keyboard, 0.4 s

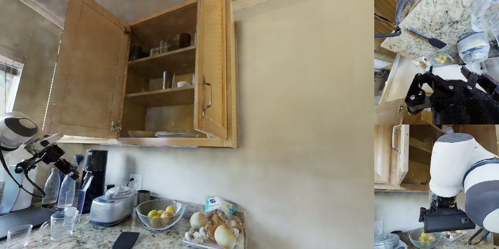R -487 136 698, 59 70 41, -58 1 82, 88. Camera 446, -1 -17 98, 100 -4 0

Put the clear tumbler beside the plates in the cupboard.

> a40 f27 q2
